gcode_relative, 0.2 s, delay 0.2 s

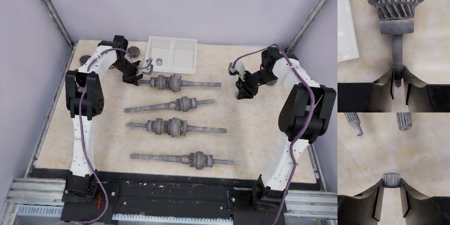R 431 -275 63, 12 55 -83, 96 -27 -3, 31. L 504 187 24, 5 -56 -83, -99 5 -10, 17. Camera -81 16 840, 46 2 -89, 4 -100 0

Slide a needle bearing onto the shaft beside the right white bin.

T1 G91 G1 X6.7 Y7.6 Z3.1 A5.6 B-4.1 C3.5 S19.9
T2 G91 G1 X-0.5 Y-0.4 Z0.0 A0.0 B0.0 C0.0 S0.0
